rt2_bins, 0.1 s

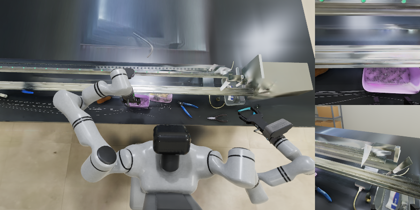R 237 -416 155, 76 31 -58, 39 -92 2, 66. L 282 179 116, 0 -1 -100, -1 -100 1, 50. Camera 43 55 1019, 25 -1 -97, 2 -100 2

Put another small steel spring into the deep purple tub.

0 128 128 128 128 128 128 0 127 130 129 129 128 128 0
